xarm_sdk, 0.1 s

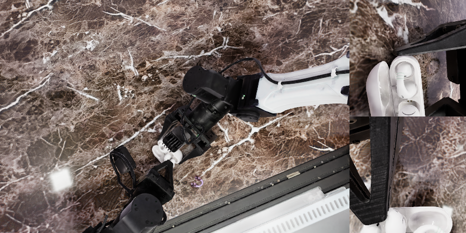R 188 71 16, -30 82 -49, 94 34 -1, 68. L 155 98 36, 48 -64 -60, 14 -62 77, 6. Camera 124 88 753, 17 -7 -98, -38 -93 0
right.set_servo_cartesian([188.4, 71.4, 16.0, -179.1, -61.0, 109.1])
right.set_gripper_position(611)
left.set_servo_cartesian([154.6, 97.6, 35.9, 127.8, -12.2, 27.9])
left.set_gripper_position(51)

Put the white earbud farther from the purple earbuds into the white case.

right.set_servo_cartesian([188.4, 71.4, 16.0, -179.2, -61.1, 109.1])
right.set_gripper_position(569)
left.set_servo_cartesian([155.9, 95.2, 36.9, 127.4, -12.0, 28.0])
left.set_gripper_position(8)
